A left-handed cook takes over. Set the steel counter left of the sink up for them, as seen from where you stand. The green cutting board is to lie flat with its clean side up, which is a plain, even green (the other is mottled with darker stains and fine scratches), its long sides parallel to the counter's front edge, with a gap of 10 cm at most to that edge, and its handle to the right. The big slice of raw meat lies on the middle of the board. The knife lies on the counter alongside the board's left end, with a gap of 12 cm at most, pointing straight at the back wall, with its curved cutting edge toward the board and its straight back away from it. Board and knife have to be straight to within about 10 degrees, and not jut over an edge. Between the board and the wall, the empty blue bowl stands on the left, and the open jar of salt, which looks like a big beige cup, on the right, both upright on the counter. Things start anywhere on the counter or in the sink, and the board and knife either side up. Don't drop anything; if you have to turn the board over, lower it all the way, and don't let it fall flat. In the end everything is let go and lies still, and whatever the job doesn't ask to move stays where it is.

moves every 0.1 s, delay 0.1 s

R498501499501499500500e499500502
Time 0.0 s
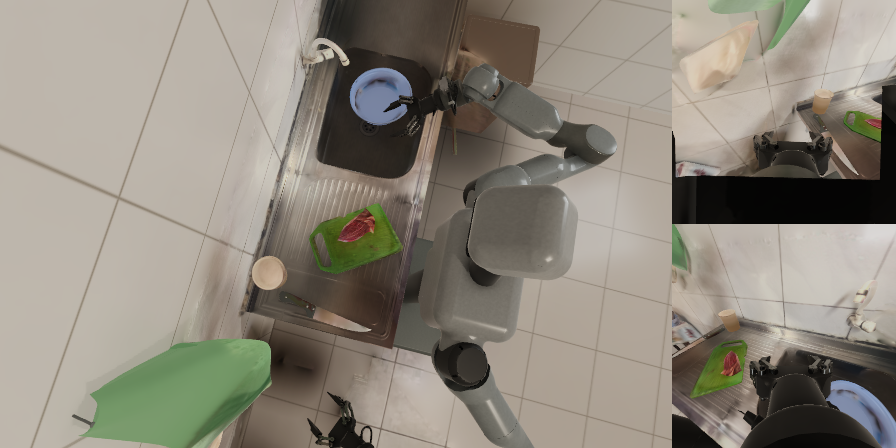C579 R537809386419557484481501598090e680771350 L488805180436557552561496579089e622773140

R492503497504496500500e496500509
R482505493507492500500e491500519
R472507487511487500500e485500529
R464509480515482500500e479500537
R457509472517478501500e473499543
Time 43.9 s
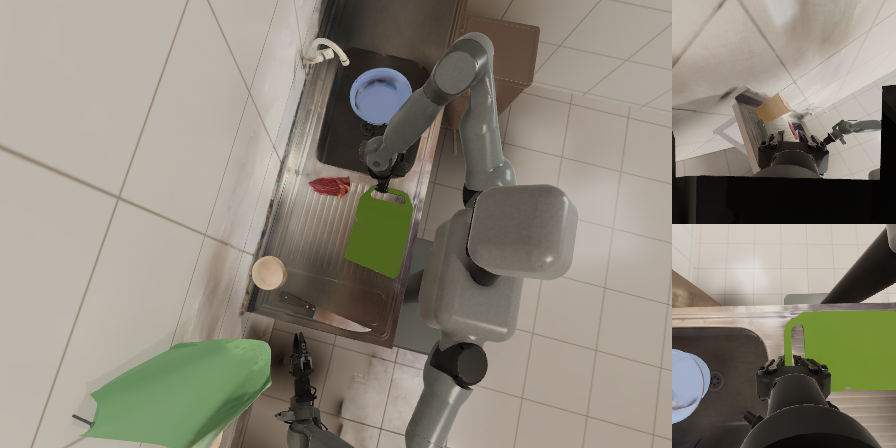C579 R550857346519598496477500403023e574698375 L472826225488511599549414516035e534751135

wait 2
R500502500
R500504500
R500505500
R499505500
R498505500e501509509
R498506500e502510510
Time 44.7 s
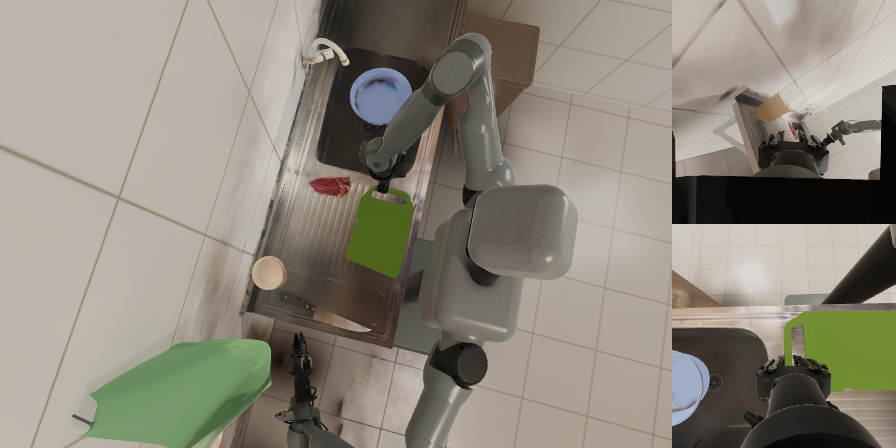C579 R551858346520598496477501403023e573699375 L472826225488511599549414516035e534751135

R498506499
R499506500
R498506500
R498505500
R498505500
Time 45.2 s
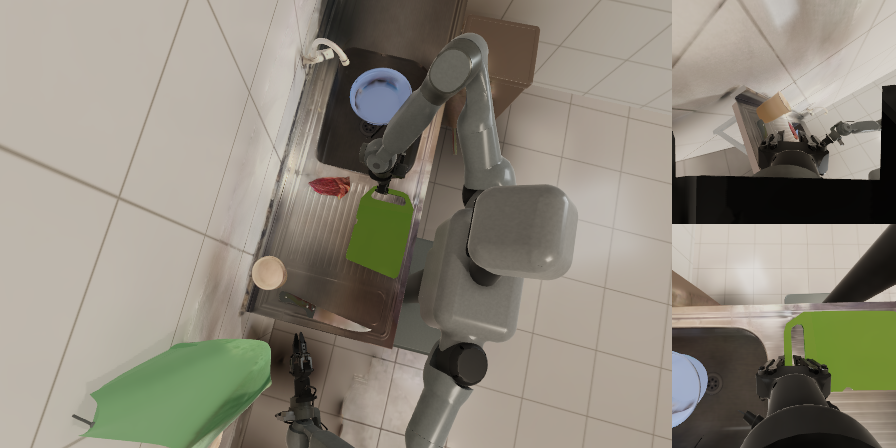C579 R551861346520598496477501403023e573702378 L472826225488511599549414516035e534751135

R498506500e501508507
R499506500e502509508
R499506499
R498505500
R498505500
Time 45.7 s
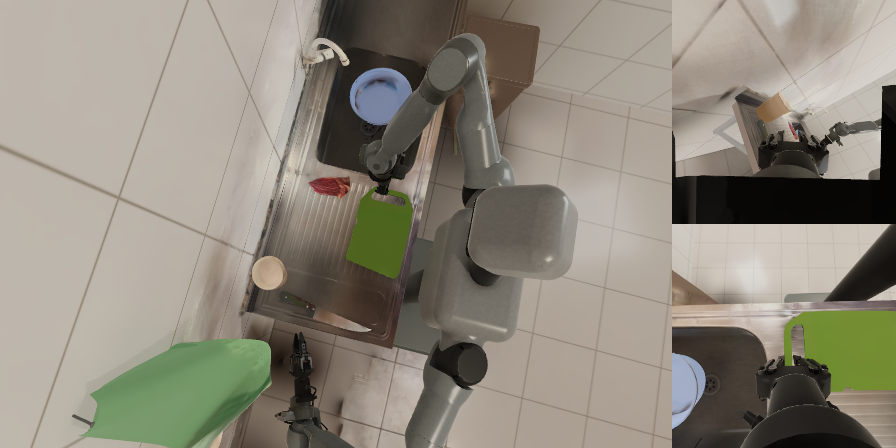C579 R551863346520598496477501403023e572705380 L472826225488511599549414516035e534751135

R498506500
R499506500
R498506501e501508506
R498506501e502509507
R498505501
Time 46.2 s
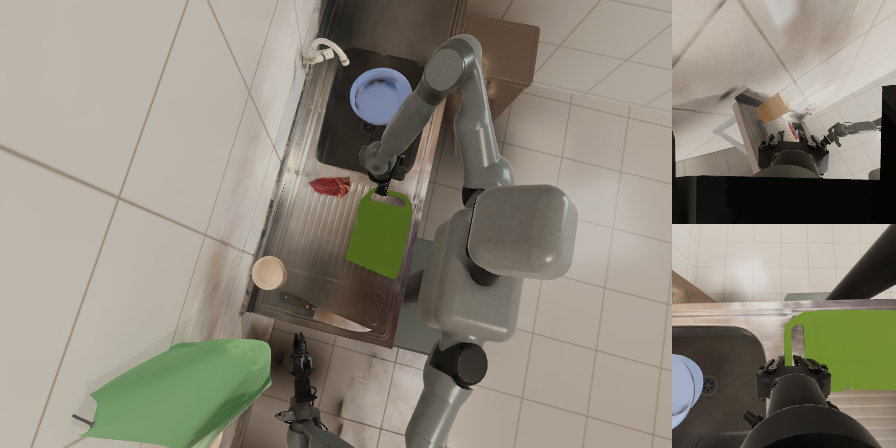C579 R551866346520598496477501403023e571708381 L472826225488511599549414516035e534751135

R498504501
R498504501
R498504501
R498503501
R498503501
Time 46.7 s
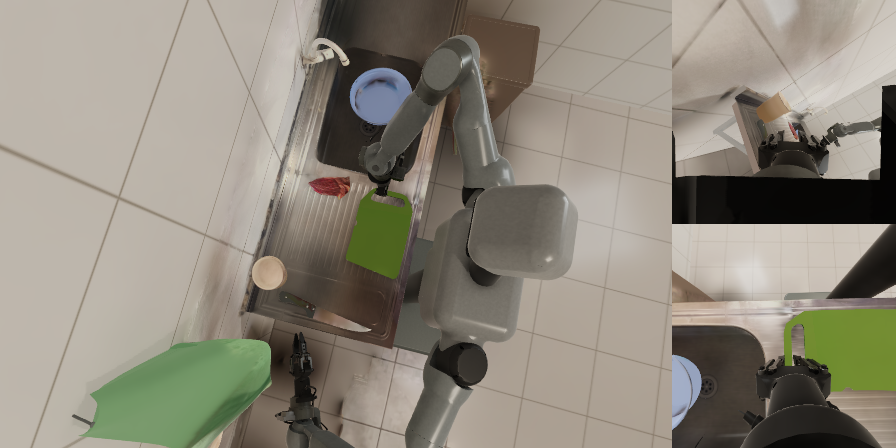C579 R551867346520598496477500403023e571710383 L472826225488511599549414516035e534751135

R498504501
R498504501e502506505
R498503501e503506505
R500500500
hold
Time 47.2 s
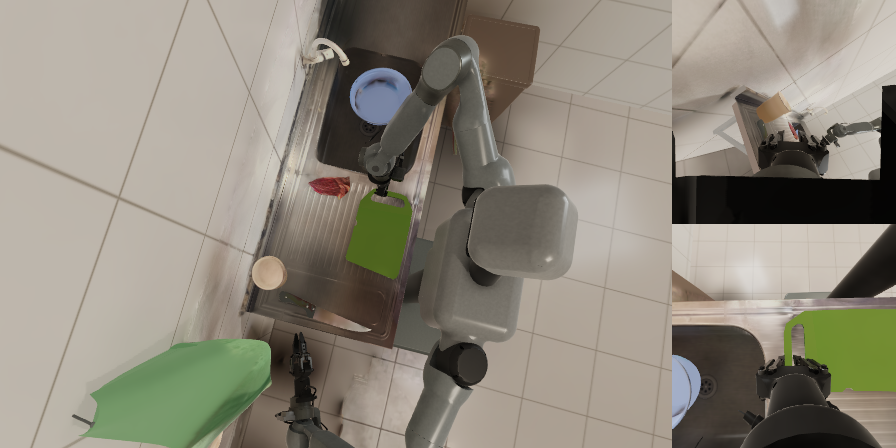C579 R551868346520598496477501403023e571711384 L472826225488511599549414516035e534751135

hold
hold
hold
R499500500
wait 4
R500499500500500500530
R500499500500500500530
R500500500500500499526
R501500500500500499509
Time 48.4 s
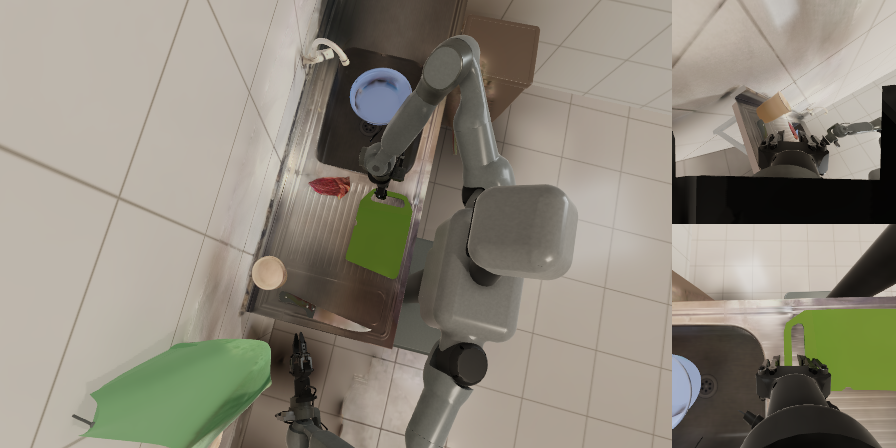C579 R551868345519598496477500403047e572711384 L472826225488511599549414516035e534751135

hold
hold
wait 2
R500493501
R500485501
R485473501
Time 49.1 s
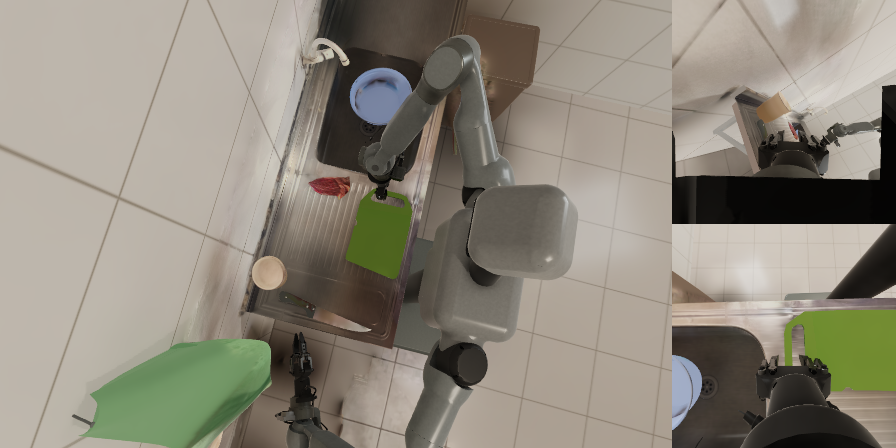C579 R551866346520598496477501403052e572709383 L472826225488511599549414516035e534751135

R472466502
R457465506
R454466506
R470480505
R486493503
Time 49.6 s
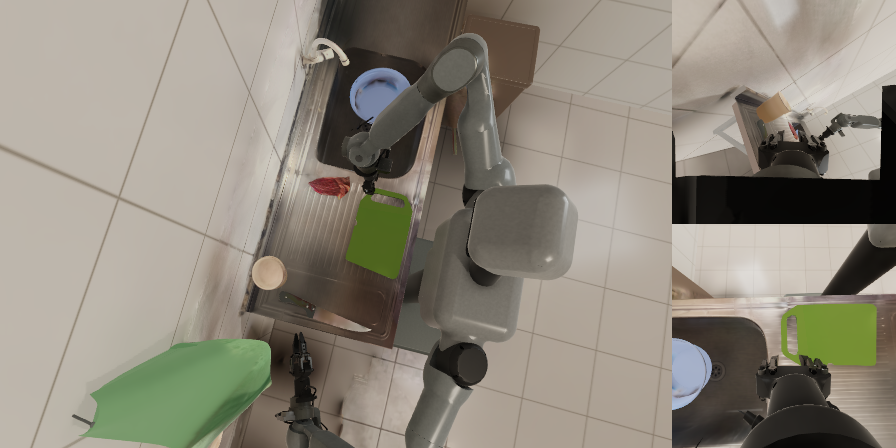C579 R538851347521598495477500403052e573701377 L472826225488511599549414516035e534751135

hold
hold
R478506504501498504500e489506500
R430522512503495511500e464521498
R394535513503493516500e444536495
R410533505502494512500e451536495
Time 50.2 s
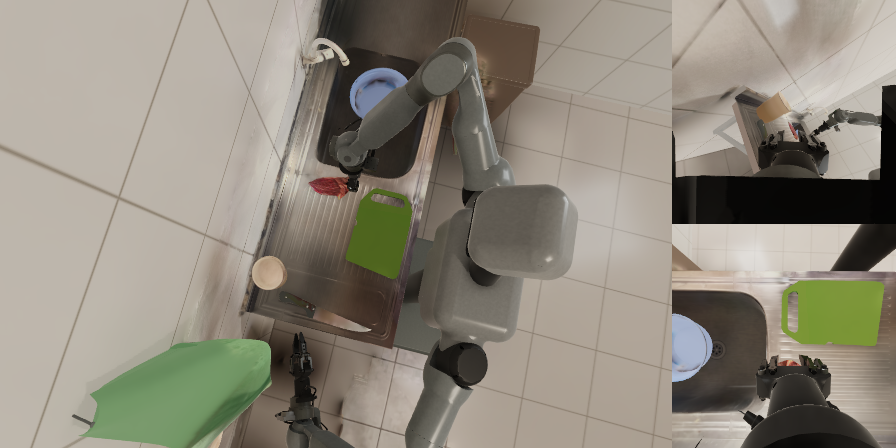C579 R517855351509600499482501402052e566704376 L472826225488511599549414516035e534751135

R460519498501497505500e474521497
R492507496
R500501498
R501501498
R500501498
R500501498
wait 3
R501502500499501499534
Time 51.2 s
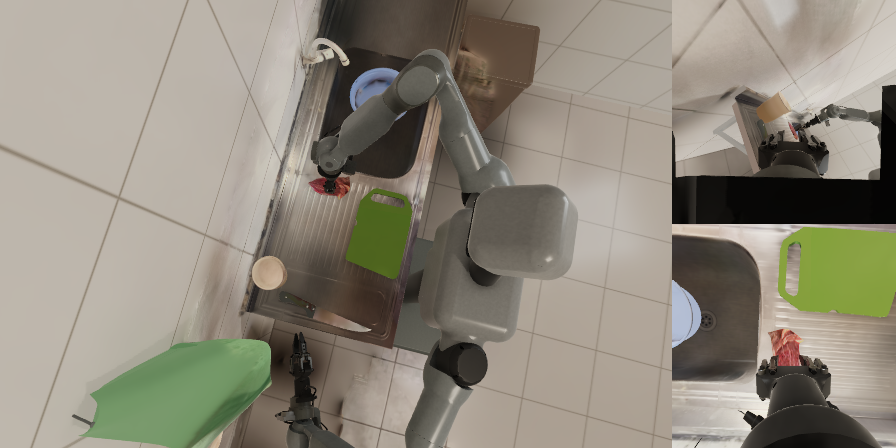C579 R501862352502600501485501401052e555712375 L472826225488511599549414516035e534751135

R501503500499502499534
R500503501500502500525
R499503502500502500507
R501504502e494496492
R501503502e493494490
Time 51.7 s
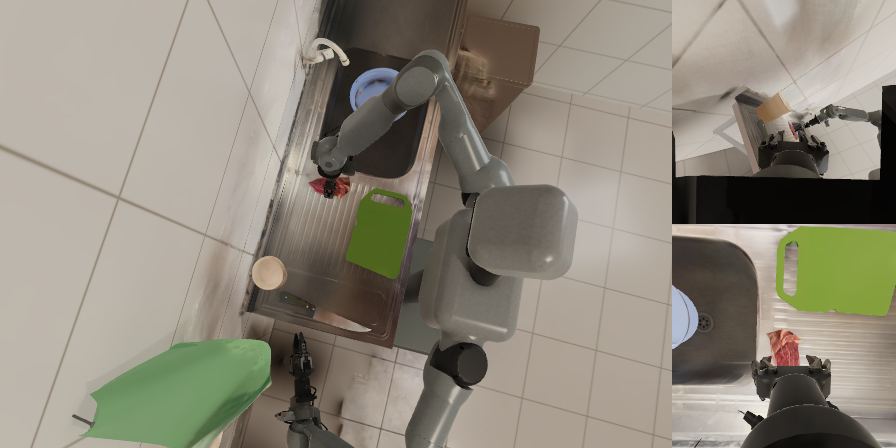C579 R501864351502600500483500401085e555713375 L472826225488511599549414516035e534751135

R500502504
R498502503
R498504502
R499505502
R500505502
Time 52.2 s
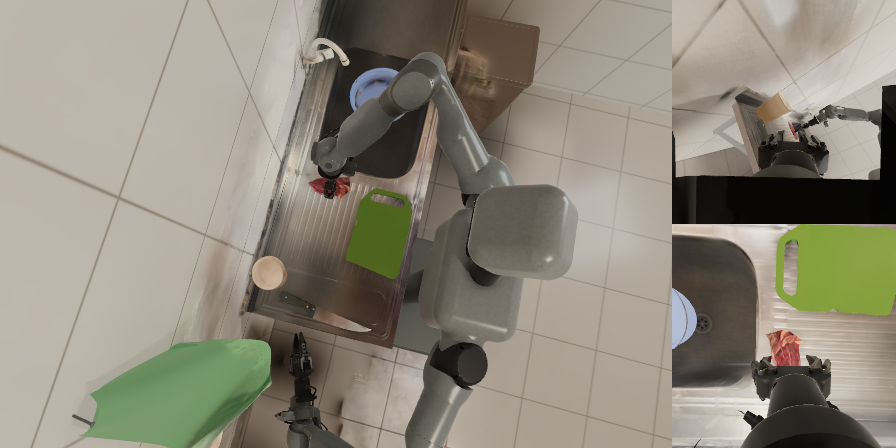C579 R501865351503600500483500401085e552712372 L472826225488511599549414516035e534751135

R499504502e493498492
R499504502e493496491
R499503503
R499502503
R499502502
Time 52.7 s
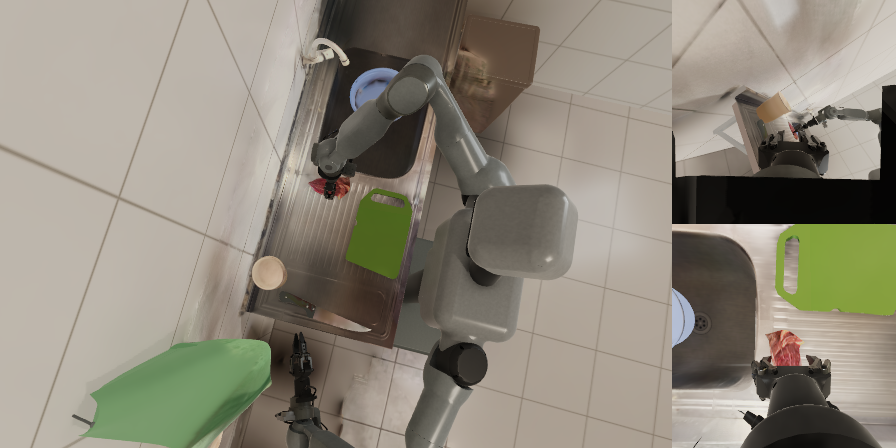C579 R501867351502600500483500401085e550712370 L472826225488511599549414516035e534751135

R499502502
R499503502
R499503502e495497493
R499502502e494497492
R499502503
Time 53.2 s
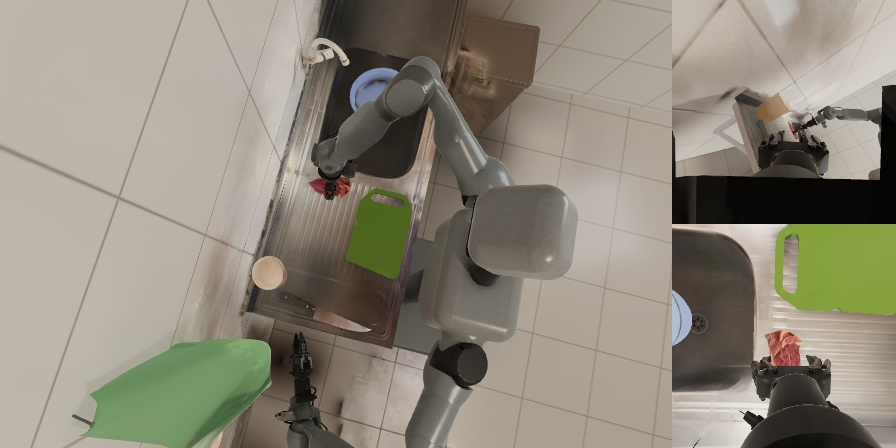C579 R501869351503600500483500401085e549712369 L472826225488511599549414516035e534751135

R498501502
R499502502
R499503502
R499503502
R499502502e495498493
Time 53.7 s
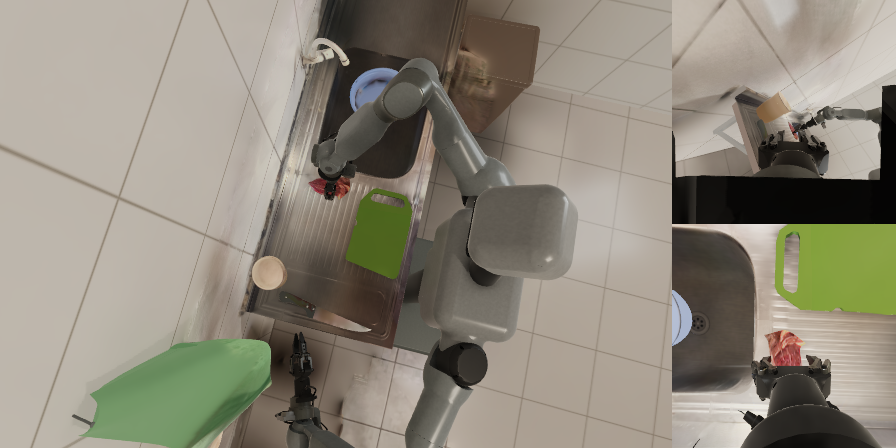C579 R501870351503600500483500401085e548712368 L472826225488511599549414516035e534751135

R499502502e495497492
R500500500
hold
R501499500
hold
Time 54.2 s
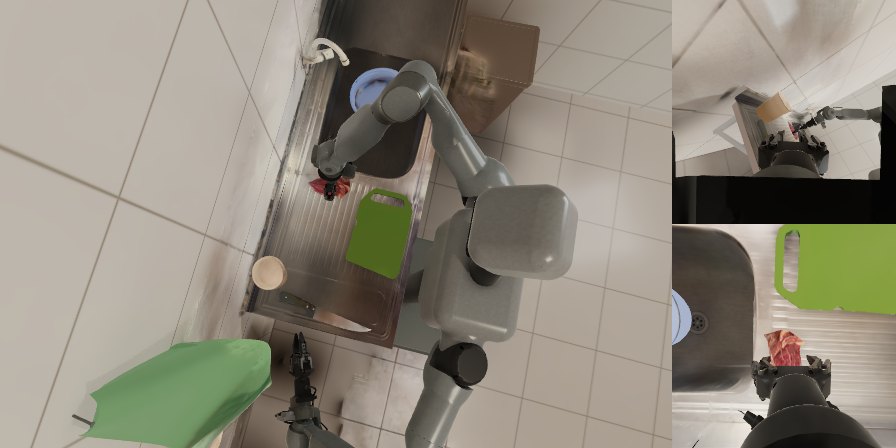C579 R501870351502600500483501401087e546711366 L472826225488511599549414516035e534751135

hold
hold
hold
R501498501500499500460
R501498501500499500460
R500501499500500500460
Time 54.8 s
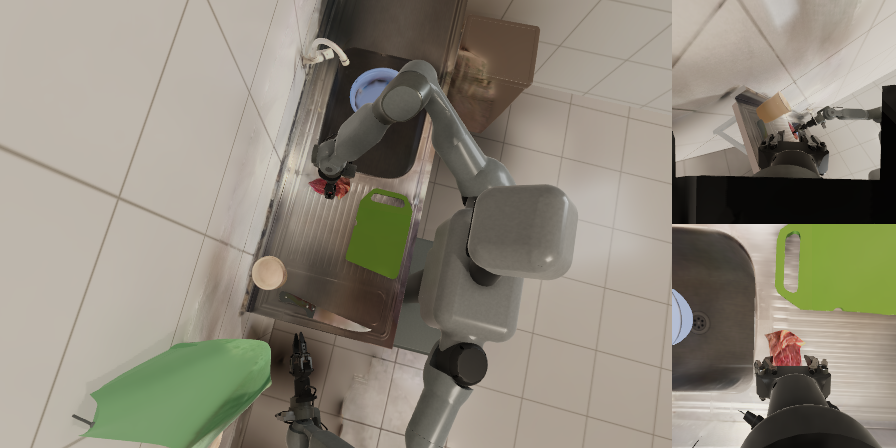C579 R501869351502600500484501401073e547711366 L472826225488511599549414516035e534751135

R501503499500500499460
R501503499499500499460
R502502500499500500460
R502502499
R501501499
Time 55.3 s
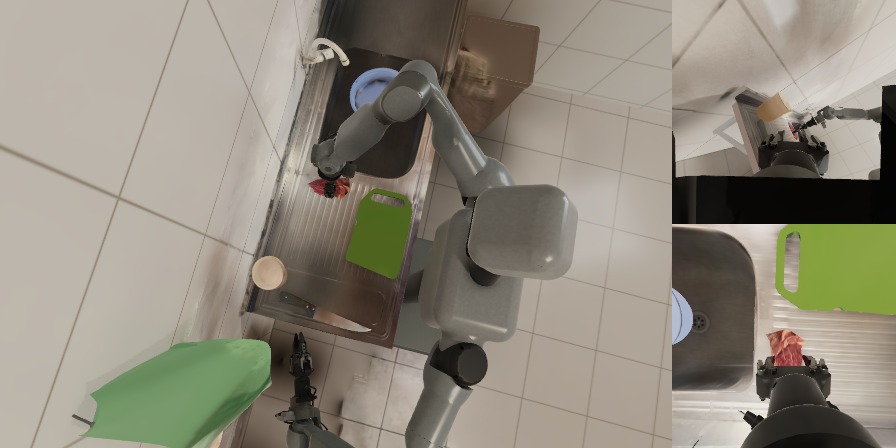C579 R501869351502600500484501401068e547711366 L472826225488511599549414516035e534751135

R501500499
hold
R500500500
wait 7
R500498500
R500497500
R499493501
R499489500
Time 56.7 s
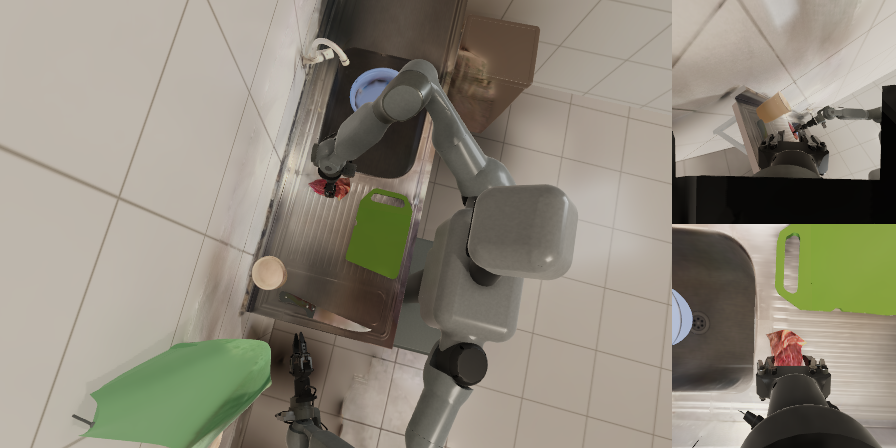C579 R501869351503600500484500401068e547710366 L472826225488511599549414516035e534751135

R500485498501492501490e505486493
R502483497501484501490e506484491
R502488498501489500490
R499494500
hold
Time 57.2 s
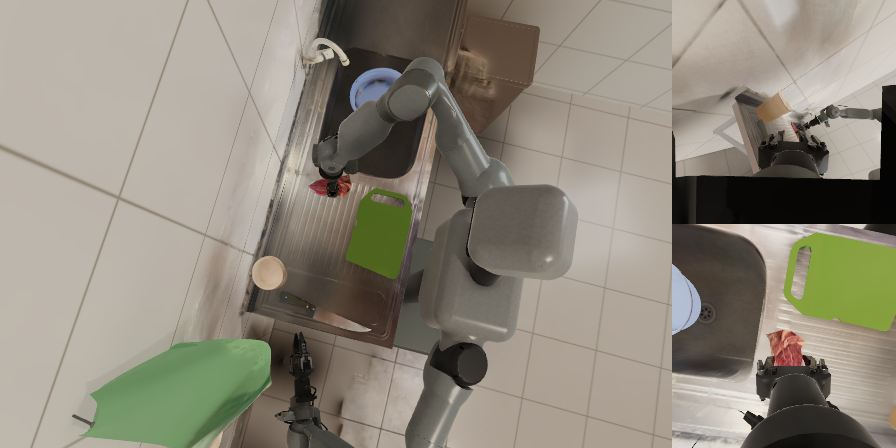C579 R502863351503600500497500400068e549706364 L472826225488511599549414516035e534751135

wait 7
R504501494500497500490e500499499
R515502479501490499490e499497496
R530502459501480498490e497494490
R544501442501471498490e496490485
R556499435500465498490e496489482
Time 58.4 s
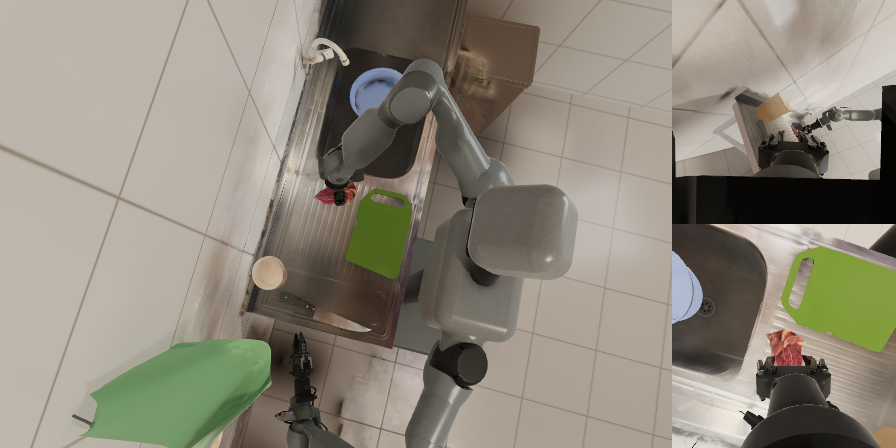C579 R509864341503600503517503401068e549704361 L472826225488511599549414516035e534751135

R565497434499462499490e496488481
R568495440498462499490e497489481
R566493449498466499490e497490482
R554493462498473499490e498492485
R536495477498483499490e499495491
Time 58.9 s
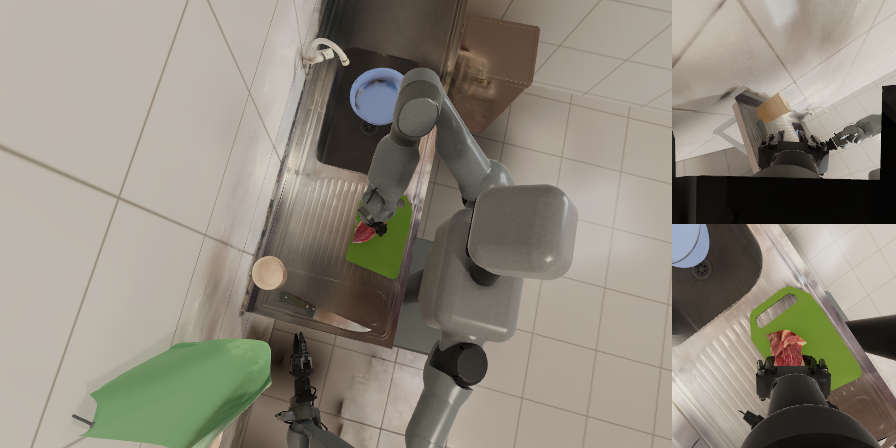C579 R537862314502600503570501429068e547699353 L472826225489511599549414516035e534751135

R516498491499493500490e500498496
R504499498
hold
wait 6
R500502500
R500504500
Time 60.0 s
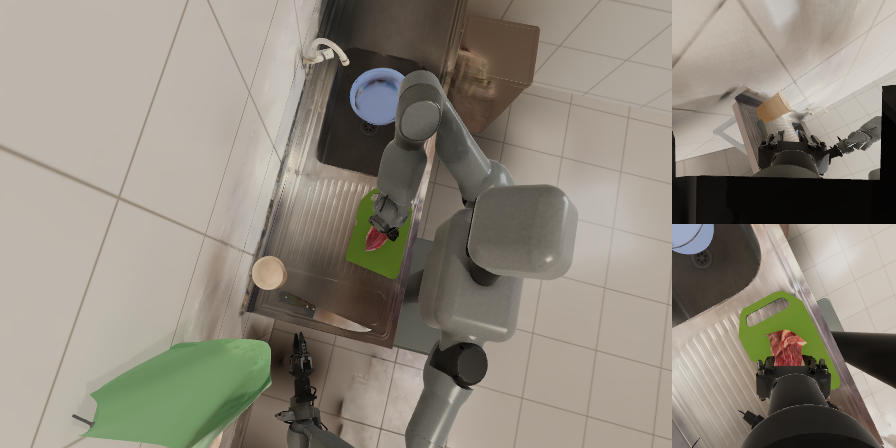C579 R543861310501600502577500437068e547698351 L472826225489511599549414516035e534751135

R501505500e496512513
R500506501e497514515
R500506498
R499506499
R499505500
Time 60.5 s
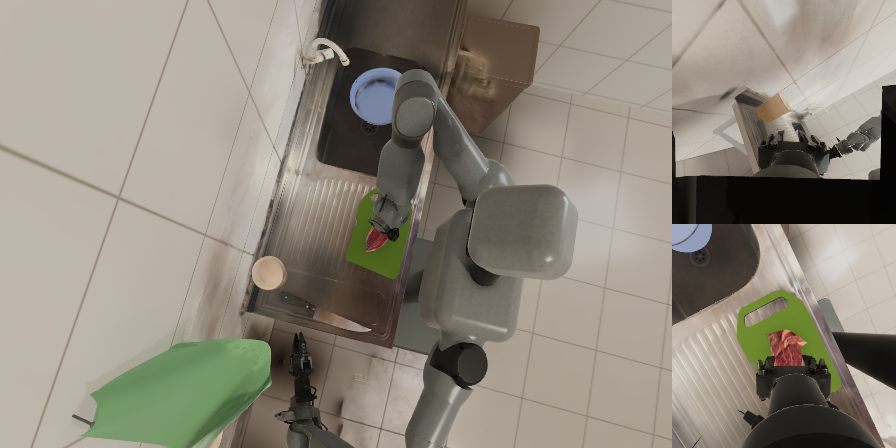C579 R544863310502600502578500437068e545702355 L472826225489511599549414516035e534751135

R499505500e497509508
R499506501e497510508
R500506499
R499505500
R499504500
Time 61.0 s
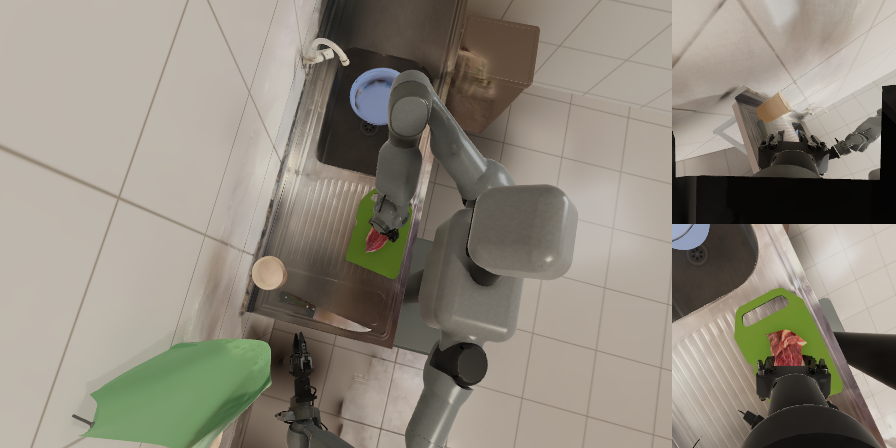C579 R544865310502600502578500437068e543705356 L472826225489511599549414516035e534751135

R499505501
R499506501e497508506
R499505502e498508506
R499503500
hold
